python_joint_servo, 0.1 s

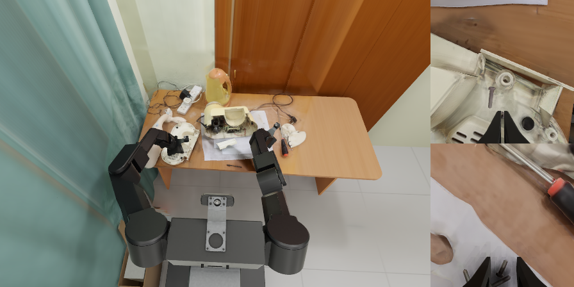R joints -55 3 26 -26 -39 -53 38, 651 -284 18, 38 -39 -84, -71 -70 0, 22. L joints 61 -31 -70 44 37 -64 -26, 541 216 42, 9 -46 -88, -98 -18 -1, 2. Camera -139 -5 1194, 54 3 -84, 4 -100 0
right.servo_j([-0.954, 0.055, 0.455, -0.455, -0.677, -0.921, 0.660])
right.gripper.move(0.022)
left.servo_j([1.064, -0.547, -1.228, 0.776, 0.643, -1.111, -0.455])
left.gripper.move(0.002)

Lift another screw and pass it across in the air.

right.servo_j([-0.959, 0.045, 0.435, -0.406, -0.694, -0.895, 0.610])
left.gripper.move(0.000)
